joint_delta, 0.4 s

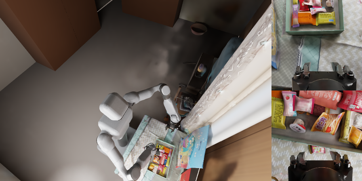R joints 6 70 -84 84 139 -26 54, 374 -27 42, 0 -1 -100, 29 -96 1, 67. L joints -33 -42 108 -81 -43 12 39, 461 301 130, 0 -20 -98, -100 -8 2, 56. Camera 367 -347 1858, -25 47 -84, 88 47 0

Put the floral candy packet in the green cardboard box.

R496501499492497503490495 L500500500500500500500501
